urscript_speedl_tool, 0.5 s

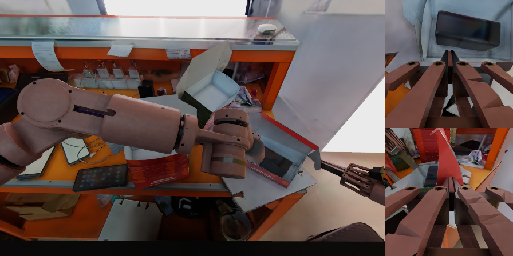R 389 464 294, -62 31 72, 76 0 65, 0. L 189 489 332, 39 86 34, 80 -12 -59, 0. Base. Head 0 46. Camera 575, 0 72 69, 100 0 0

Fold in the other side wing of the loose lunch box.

speedl(in_tool([0.003, -0.040, 0.036, 0.00, -0.01, 0.00]), a=5) # right
rq_move(255) # right
speedl(in_tool([0.000, 0.000, 0.000, 0.00, 0.00, 0.00]), a=5) # left
rq_move(255) # left
set_base([0.000, 0.000, 0.000])
set_head([0.00, 0.00])
